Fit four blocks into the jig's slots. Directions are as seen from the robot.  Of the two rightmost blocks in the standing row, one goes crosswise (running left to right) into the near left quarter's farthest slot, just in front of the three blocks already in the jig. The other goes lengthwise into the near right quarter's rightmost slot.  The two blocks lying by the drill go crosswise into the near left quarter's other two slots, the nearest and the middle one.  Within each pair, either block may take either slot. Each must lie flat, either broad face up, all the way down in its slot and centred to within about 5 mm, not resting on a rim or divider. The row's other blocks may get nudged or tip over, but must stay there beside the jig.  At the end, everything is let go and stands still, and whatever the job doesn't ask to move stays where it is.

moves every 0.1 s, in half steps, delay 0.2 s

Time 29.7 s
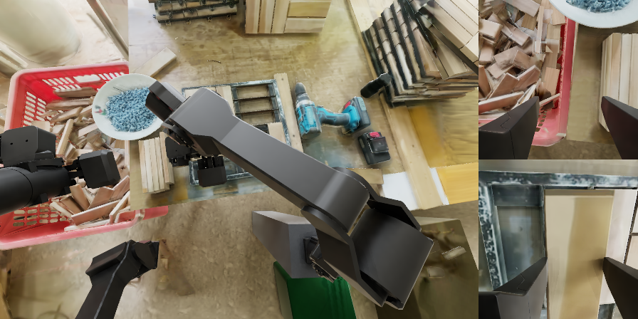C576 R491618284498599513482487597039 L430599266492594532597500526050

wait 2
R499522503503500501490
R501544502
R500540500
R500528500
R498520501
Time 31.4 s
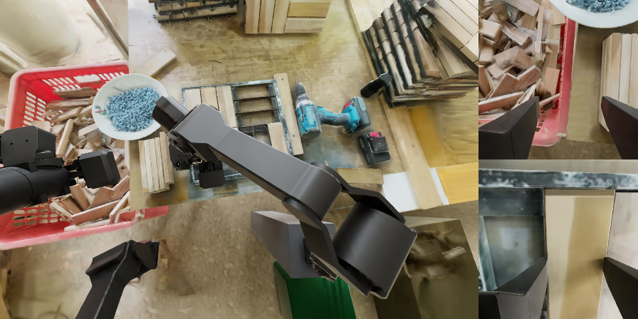C576 R491627284498599512483488598039 L430599266492594532597500526050

R499500498497500499518
R501500497500500500513
hold
hold
hold
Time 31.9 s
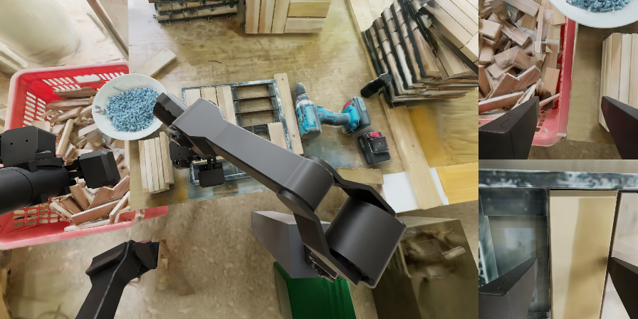C576 R491628284499600508482492598056 L430599266492594532597500526050

hold
R499484498
R500464500
R529450498
R560446493499502498500
R606460488496506498500
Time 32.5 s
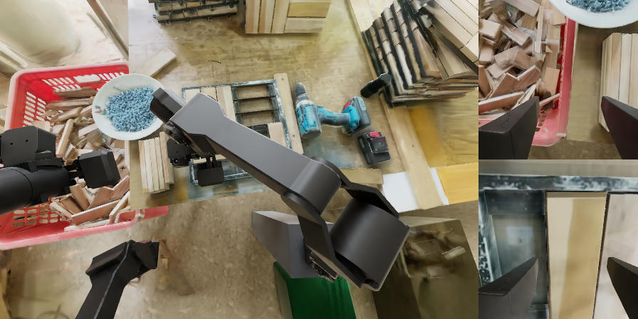C576 R491623284499600508483492598055 L430599266492594532597500526050

R633472482496506498500
R646480481496506498500
R645478482499506498500
R645482479497506499500
R646486481497506499500
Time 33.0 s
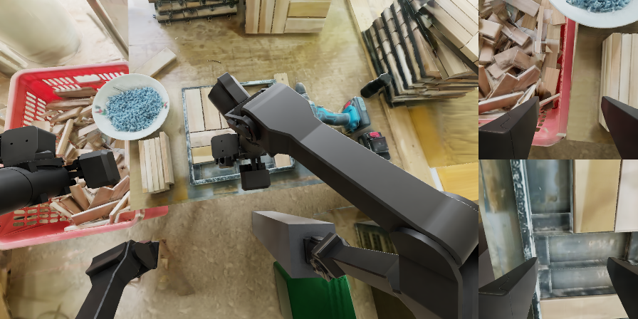C576 R520613280500600506488494599055 L430599266492594532597500526050

R646494481496506498500
R646500481
R645508479496504498507
R647512478496506498507
R645514479496506498508
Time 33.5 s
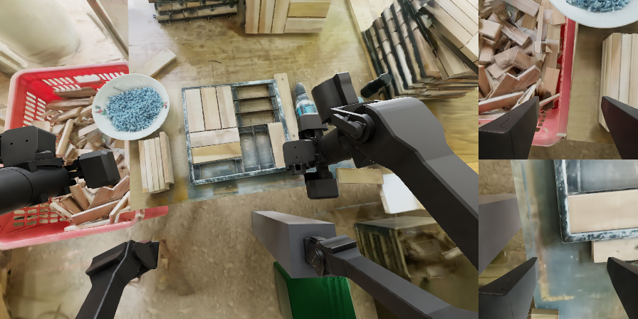C576 R556611275500600503493497600056 L430599266492594532597500526050

R646512481499506498500
R640512483499504498506
R636512483497504499500
R599508488497504499500
R566506492
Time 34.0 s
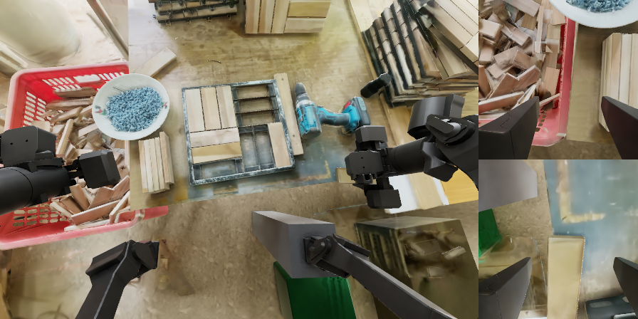C576 R591614270500600501497499600067 L430599266492594532597500526050

R528502499
R511502498
hold
hold
hold
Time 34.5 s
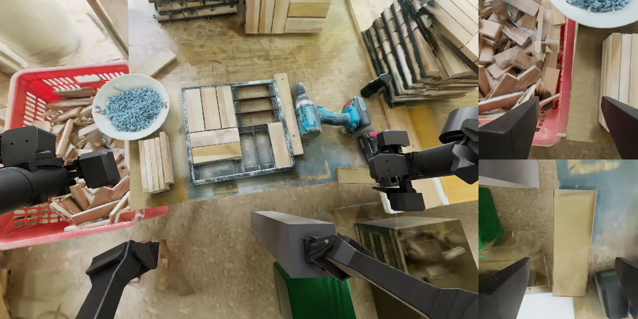C576 R603615268499600500499500600067 L430599266492594532597500526050

hold
R501516502
R500530504500502500500
R502552506500504500488
R502566511500504500488
R503554508
R501532502500500500506
